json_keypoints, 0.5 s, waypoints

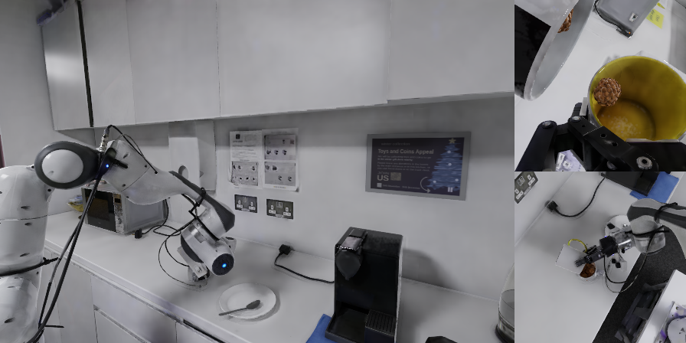R 596 22 176, 53 85 -4, -42 30 86, 84. Camera -105 -771 554, 80 58 -13, 58 -81 -2
{"arm": {"points": [533.5, -79.5, 181.0, 618.3, 7.0, 132.1, 574.7, 37.9, 220.8]}}

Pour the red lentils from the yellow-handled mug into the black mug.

{"arm": {"points": [529.5, -84.4, 163.5, 607.6, 10.6, 146.5, 573.3, 26.6, 197.9]}}
